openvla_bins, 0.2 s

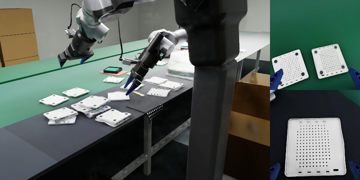R -44 -1 1236, -63 75 19, -11 -34 93, 103. L -302 -125 1188, -50 41 76, 75 -23 62, 102. Camera 454, 0 -94 -34

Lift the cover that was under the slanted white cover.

128 129 128 133 129 127 255 128 128 128 128 128 128 255
